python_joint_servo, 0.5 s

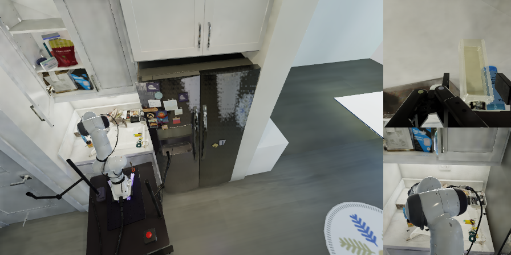R joints -1 20 18 -125 77 160 -116, 598 217 60, 34 55 -77, -85 52 0, 59. Camera -940 -346 1503, 65 -24 -72, -34 -94 0
arm.servo_j([-0.010, 0.357, 0.317, -2.180, 1.338, 2.790, -2.019])
arm.gripper.move(0.059)

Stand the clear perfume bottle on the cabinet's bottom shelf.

arm.servo_j([-0.015, 0.350, 0.320, -2.187, 1.337, 2.787, -2.018])
arm.gripper.move(0.060)
